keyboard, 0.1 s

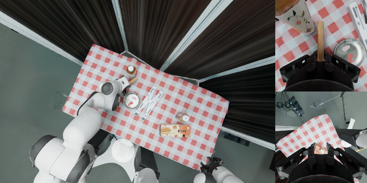R 416 899 -385, 0 100 0, -79 0 -61, 42. L -108 1102 90, 18 98 11, 54 0 -84, 23. Camera 1143, 0 100 5, 100 0 0

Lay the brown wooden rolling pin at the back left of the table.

R> x1 L> a6 r26 s6 x23
